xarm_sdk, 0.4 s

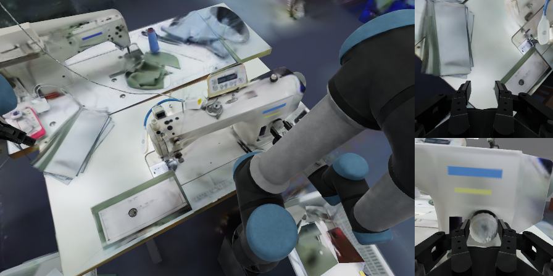R 280 -475 102, 100 1 0, 1 -100 8, 44. L 482 255 291, 2 -30 -95, -69 -70 20, 38. Camera -28 -13 810, 47 -25 -85, -47 -88 0
right.set_servo_cartesian([279.8, -475.2, 102.5, 90.1, -85.7, 90.2])
right.set_gripper_position(437)
left.set_servo_cartesian([481.6, 254.5, 290.7, 167.9, -12.9, -41.9])
left.set_gripper_position(379)

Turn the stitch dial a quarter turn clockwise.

right.set_servo_cartesian([280.0, -477.5, 102.5, 269.8, -68.7, -89.5])
right.set_gripper_position(434)
left.set_servo_cartesian([481.6, 254.7, 290.5, 167.9, -12.9, -41.9])
left.set_gripper_position(378)
